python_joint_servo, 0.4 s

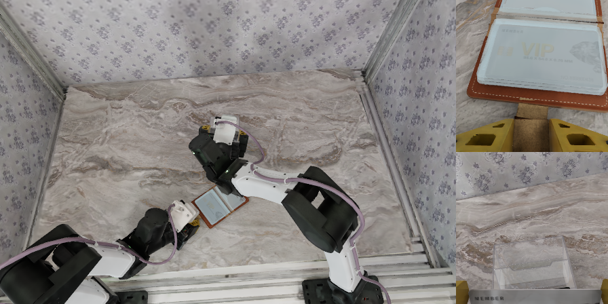R joints 46 117 74 8 49 34, 446 -24 133, 91 -13 -38, -18 -98 -9, 84. L joints -42 91 9 44 8 5, 221 86 14, 51 -61 -61, -77 -64 0, 20. Camera -40 -20 913, 47 -1 -88, -6 -100 -2
right.servo_j([0.801, 2.047, 1.293, 0.136, 0.850, 0.593])
right.gripper.move(0.084)
left.servo_j([-0.734, 1.582, 0.164, 0.766, 0.140, 0.086])
left.gripper.move(0.020)

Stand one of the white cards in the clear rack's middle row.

right.servo_j([0.694, 2.188, 1.401, 0.396, 0.756, 0.493])
right.gripper.move(0.078)
left.gripper.move(0.017)
